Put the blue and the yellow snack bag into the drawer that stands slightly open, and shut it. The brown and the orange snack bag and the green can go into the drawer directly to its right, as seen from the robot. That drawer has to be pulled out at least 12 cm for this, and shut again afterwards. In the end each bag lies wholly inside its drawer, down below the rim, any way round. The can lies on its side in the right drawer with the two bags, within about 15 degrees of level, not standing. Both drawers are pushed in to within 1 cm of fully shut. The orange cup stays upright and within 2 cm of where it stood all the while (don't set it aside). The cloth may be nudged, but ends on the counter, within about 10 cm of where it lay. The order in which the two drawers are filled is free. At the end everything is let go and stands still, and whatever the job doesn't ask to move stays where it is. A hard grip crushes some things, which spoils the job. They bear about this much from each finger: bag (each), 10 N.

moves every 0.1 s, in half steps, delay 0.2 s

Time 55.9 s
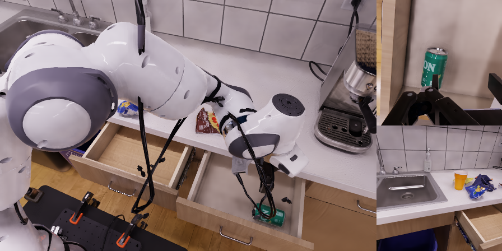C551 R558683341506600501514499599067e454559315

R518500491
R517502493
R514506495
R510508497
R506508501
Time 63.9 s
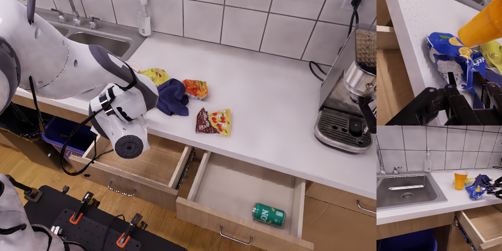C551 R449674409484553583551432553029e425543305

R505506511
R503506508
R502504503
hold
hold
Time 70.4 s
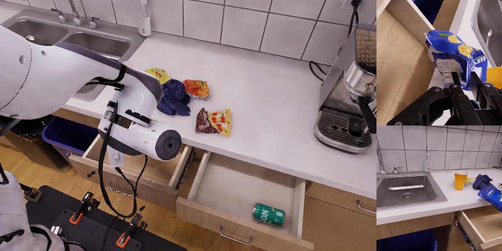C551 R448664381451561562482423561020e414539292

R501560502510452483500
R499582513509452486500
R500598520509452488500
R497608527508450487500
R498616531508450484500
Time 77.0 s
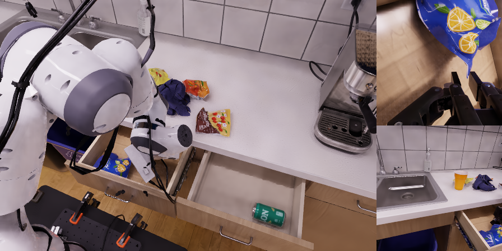C551 R445717386440575527446437556019e454564324

R500512503
R500508503
hold
hold
R502496499
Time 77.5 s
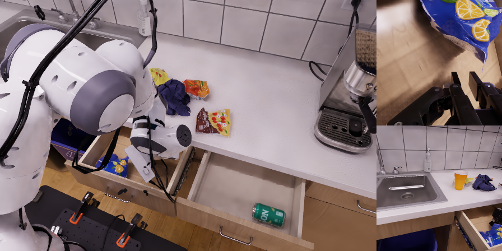C551 R445720387441576527446438556019e454565325

R502496499
R500496497
R500496497
R500496497
R500496497
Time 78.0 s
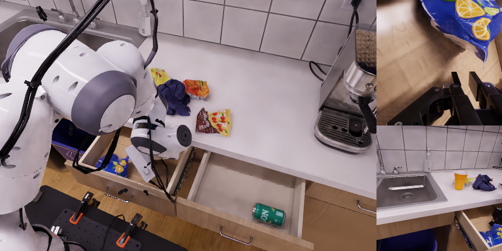C551 R445720387441576527446438557019e454565325

R500496497
R500496497
R500496497500498500517
R500496497500498500517
R500496497500498500515
R499496498500500500505
R499496498
R499496498
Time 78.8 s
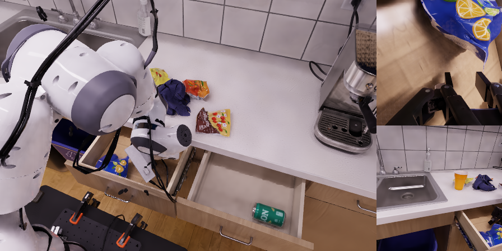C551 R445720387441576526446438557036e454565325

R499496498
R498498497
R498498497
R498498497
R498498497
R498498497
R498498497
R504486492
R511474487
R521454482
R525438477
R525428477498494494500
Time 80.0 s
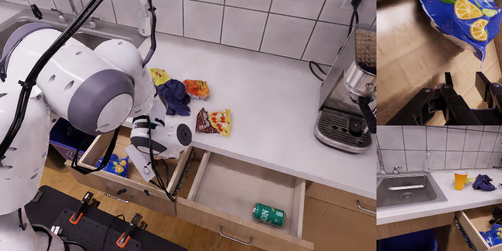C551 R446717386441576526446438557036e453563324

R523424478495490489500
R519408481490484480500
R515394484487480472500
R515374487487476465500
R516360488486474461500
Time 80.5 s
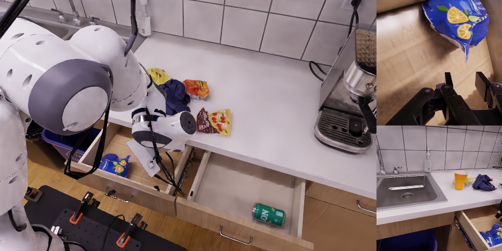C551 R452704383446582520437445555036e444554316

R513356501486474458500
R511360512488474457500
R505380531495474456500
R500398547504476458500
R494416566509476459500
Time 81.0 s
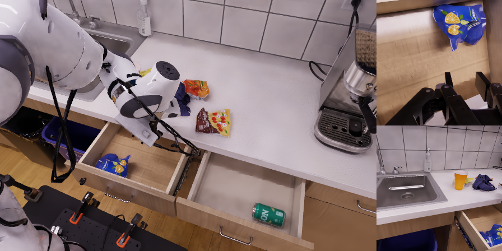C551 R456679385470595505416471546036e426543305

R493426582512476456500
R495432598516476454500
R494432606517476455500
R495438605517476455500
R501444599517474455500
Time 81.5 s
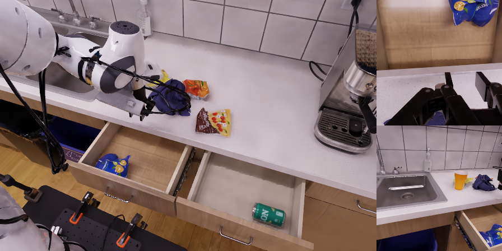C551 R455664397498600508405495531036e415540298

R505458588515470459500
R508470578513466463500
R512486563511462467500
R515498551509458468500
R515510541509458471500
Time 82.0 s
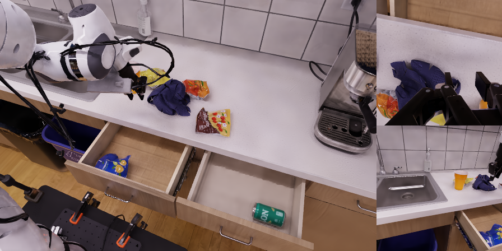C551 R456656409524595518403522514036e413540298

R514522532507460472500
R510526530506462478500
R505528531504464482500
R502524536505466486500
R498522541505468489500
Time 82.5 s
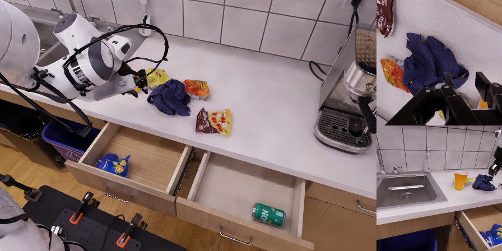C551 R459656412537589527409540494036e413540298

R495522544505468489500
R494522546505466489500
R494522549505466489500
R496520552504468492500
R499520556504468492500
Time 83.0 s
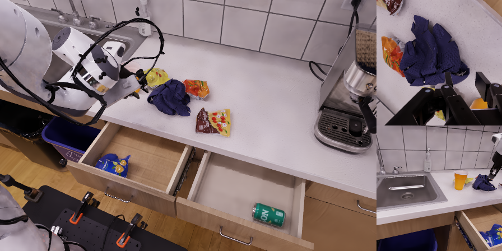C551 R459659415541584536418551475036e416540301

R501518559504468492500
R501520559506466491500
R501520559504466492500
R501522559504466492500
R501522559504468492500
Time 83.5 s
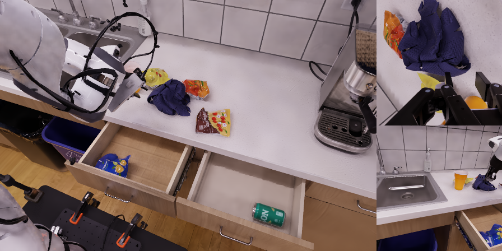C551 R458661420542579545430560461036e420542304

R499522560504468492500
R498522558504468492500
R498524558504466492500
R497524557501466492500
R497524557501466492500
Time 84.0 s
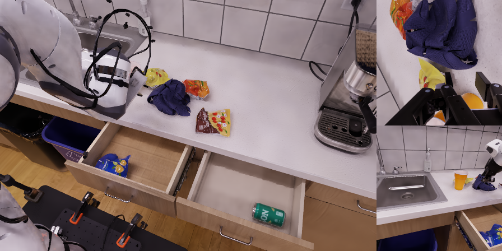C551 R458662424540574554444566451036e423543308

R494524556501466492500
R491524556502466493500
R490524554501470494500
R491520549502476499500
R491520546502478499500
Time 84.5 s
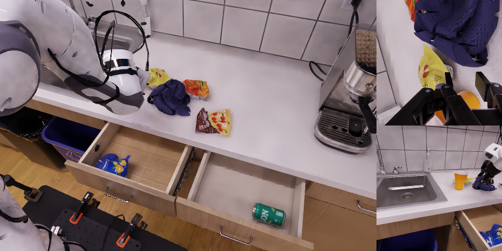C551 R459665430536569563463572441036e428546313

R492520543500476497500
R492518540499480498500
R494518539500480500500
R493518538500482500500
R495518534500486503500
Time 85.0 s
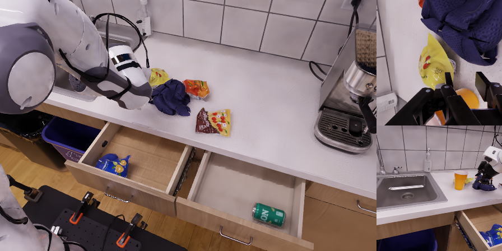C551 R458666433533567567475574438036e430547315

R496516528500490503500
R495514526499494506500
R495512524499496506500
R495510524499496506500
R495512524499496506500
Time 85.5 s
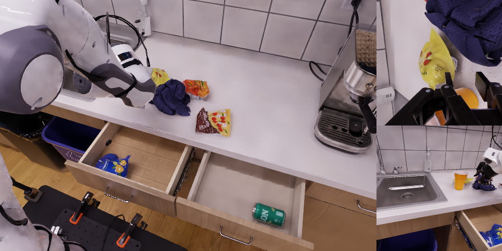C551 R458667435531566569479575437036e432549317

R494512519499496506500
R497512512
R499508506
hold
hold
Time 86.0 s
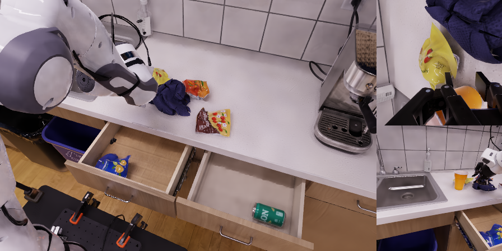C551 R457668438528567569478574437036e434550318

R499494498
R499494498
R500496497
R499496496
R501496494
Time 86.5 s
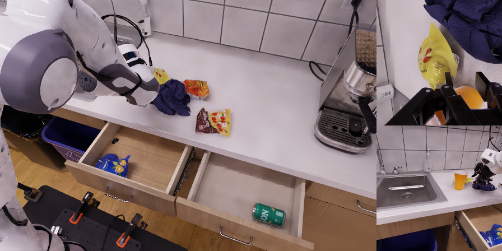C551 R457669438527567569478574437036e436551319

R502496496
R502496496
R502496496
R500502503501496502500
R500508510502494503500
R499518523505490511500
R498530538507486517500
R498542551509484523500
R498552561509482526500e640590519
R497554564510484527500e649602514
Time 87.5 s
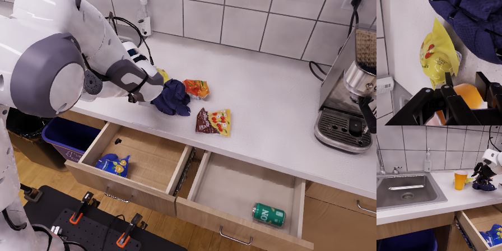C551 R457669440520565573483576437036e441554319

R498552561509484526500
R499548556508488521500
R496540552506490518500
R491534549504492512500
R489528543503494508500e555568514
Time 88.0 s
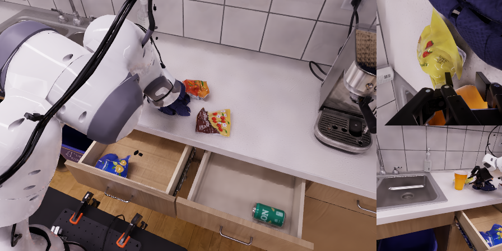C551 R458675446508564577480576439036e458564320

R488524538502496506500e547560510
R491520529502498506500
R496522525500502507500
R499524526501502504500
R497524527e534548505
